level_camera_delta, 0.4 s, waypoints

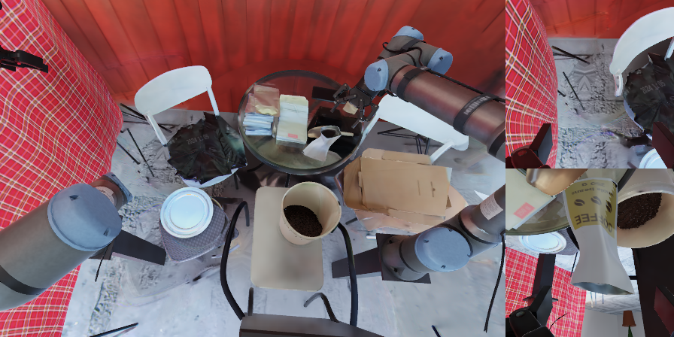R 319 715 540, -51 71 -48, 68 0 -73, 88. L -622 517 563, 2 87 49, 100 0 -5, 87. Camera 946, 1 90 44, 100 -1 0

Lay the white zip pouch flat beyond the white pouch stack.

R458557462500500500500
